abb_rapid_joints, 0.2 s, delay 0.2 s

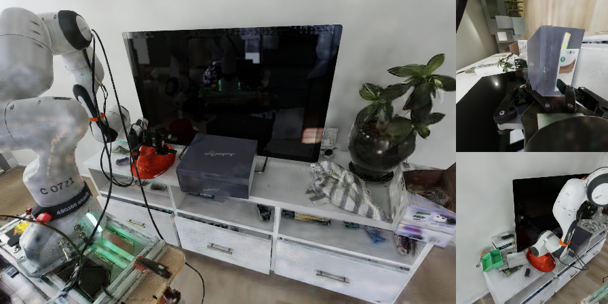R joints 44 45 -9 -118 -65 103 79, 478 55 156, 30 -92 -25, 1 26 -97, 71. Camera -167 -636 695, 71 45 -54, 50 -86 -6
MoveAbsJ [44.1,45.1,-8.7,-117.7,-65.5,103.1,78.9], vmax, fine, tool0;
g_MoveTo 71.5;

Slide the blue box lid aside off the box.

MoveAbsJ [42.0,48.7,-9.9,-116.5,-67.5,106.5,80.4], vmax, fine, tool0;
g_MoveTo 72.2;
